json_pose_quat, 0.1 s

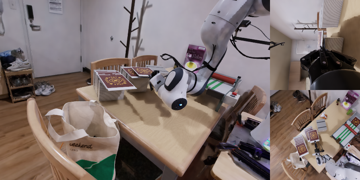R 634 112 151, 86 -51 -2, -2 1 -100, 4. Camera 152 821 439, 58 -70 -42, -71 -68 15
{"arm": {"position": [0.634, 0.112, 0.151], "rotation": [0.346, -0.353, 0.623, -0.607], "gripper": 0.004}}

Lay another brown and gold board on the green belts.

{"arm": {"position": [0.595, 0.080, 0.169], "rotation": [0.308, -0.315, 0.636, -0.634], "gripper": 0.000}}
